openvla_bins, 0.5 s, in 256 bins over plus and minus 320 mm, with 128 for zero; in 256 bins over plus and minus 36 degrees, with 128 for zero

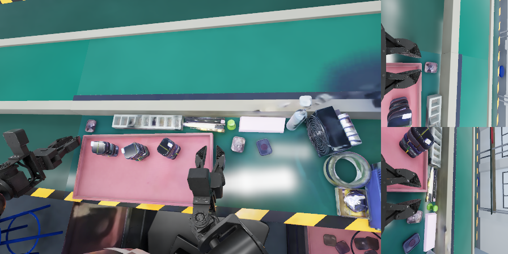R 68 70 681, 15 -65 74, 97 -4 -23, 31. L -448 43 814, 20 -44 88, 97 -3 -23, 30. Camera 740, -23 -26 -94

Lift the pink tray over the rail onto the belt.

127 130 129 130 127 130 78 128 129 129 130 128 129 77
